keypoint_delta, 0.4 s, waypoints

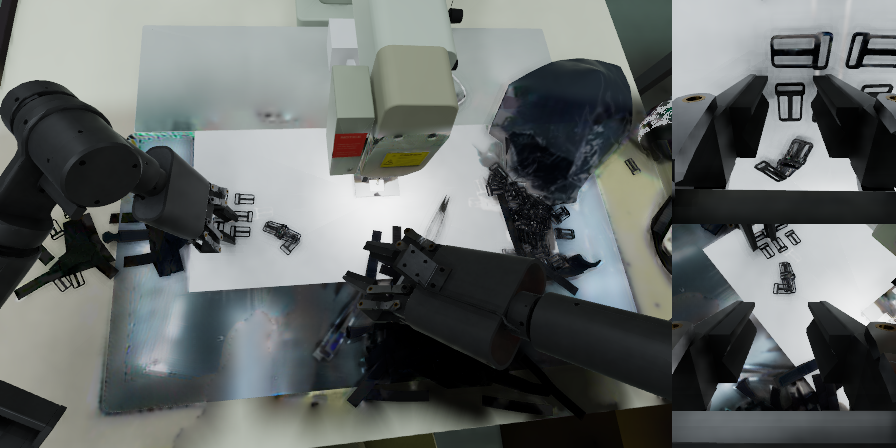R 81 456 83, -50 80 33, 56 0 83, 35. L -129 619 173, 26 97 -1, 3 0 100, 29. Camera 640, 9 95 29, 100 -9 0

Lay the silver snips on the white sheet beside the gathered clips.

R500500501497499495502500502 L495496500502500500502500500
